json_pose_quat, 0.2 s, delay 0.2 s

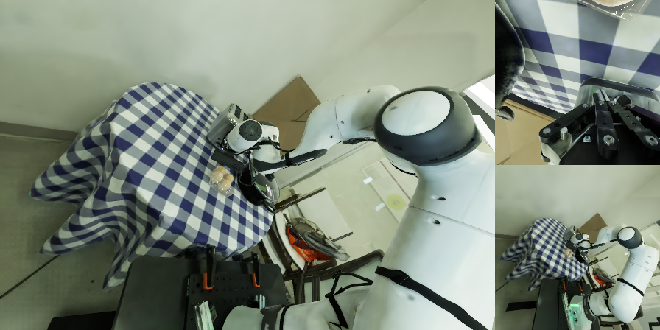R 669 10 53, 58 -38 -72, 27 93 -26, 0. Camera 74 422 461, 64 -63 -45, -15 -67 73
{"arm": {"position": [0.669, 0.010, 0.053], "rotation": [0.328, 0.087, 0.925, -0.173], "gripper": 0.000}}

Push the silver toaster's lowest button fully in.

{"arm": {"position": [0.676, 0.011, 0.043], "rotation": [0.319, 0.081, 0.929, -0.167]}}
